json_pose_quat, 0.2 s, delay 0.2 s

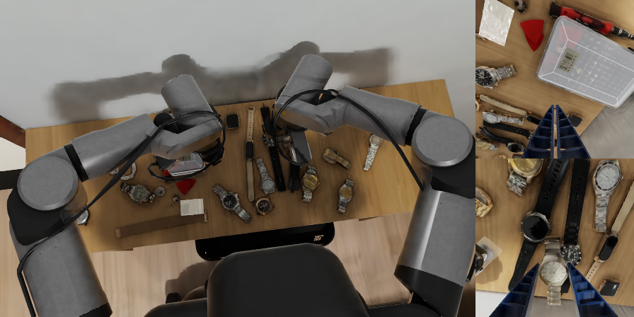R 429 -143 56, 0 1 -100, -18 98 1, 39. L 405 48 86, 1 -1 -100, 90 44 0, 2. Camera 151 8 1031, 22 -3 -97, -13 -99 0
{"right": {"position": [0.429, -0.143, 0.056], "rotation": [0.001, -0.088, 0.996, 0.003], "gripper": 0.039}, "left": {"position": [0.405, 0.048, 0.086], "rotation": [0.007, 0.527, 0.850, -0.002], "gripper": 0.002}}

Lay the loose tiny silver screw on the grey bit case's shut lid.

{"right": {"gripper": 0.029}, "left": {"position": [0.414, 0.129, 0.065], "rotation": [0.002, 0.310, 0.951, -0.001], "gripper": 0.000}}
